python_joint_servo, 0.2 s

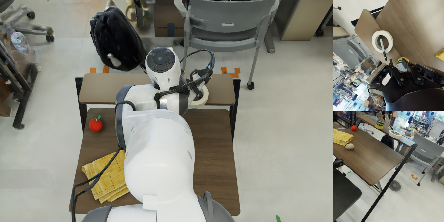R joints 5 41 -4 -88 -5 152 -49, 803 20 236, 38 -6 -92, -75 56 -35, 40. Camera 245 2 1034, 51 3 -86, 5 -100 -1
arm.servo_j([0.094, 0.724, -0.071, -1.535, -0.081, 2.659, -0.853])
arm.gripper.move(0.040)

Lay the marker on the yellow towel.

arm.servo_j([0.016, 0.802, 0.005, -1.408, -0.068, 2.642, -1.022])
arm.gripper.move(0.039)
